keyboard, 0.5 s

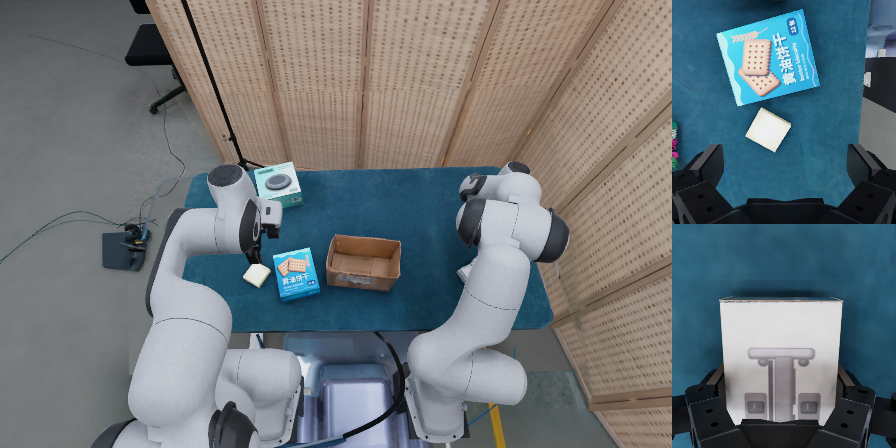R 558 1168 695, 0 100 0, 10 0 -99, 64. L -227 862 442, 1 100 2, 0 2 -100, 85. Camera 1190, -1 86 51, 100 2 0

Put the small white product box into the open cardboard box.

R> a7 r64 s2 q7 x40 L> a18 f46 w46 i4 e2 x3
